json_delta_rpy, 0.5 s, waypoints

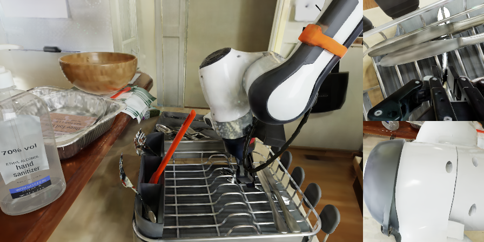R 418 87 65, -32 -18 -93, -13 98 -14, 19. Camera 405 600 472, 35 -82 -45, -92 -40 3

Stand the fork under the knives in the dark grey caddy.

{"arm": {"position": {"x": 5.5, "y": 2.4, "z": 2.0}, "rotation": {"roll": 0.1, "pitch": -0.5, "yaw": 1.4}, "grip": 0.00}}
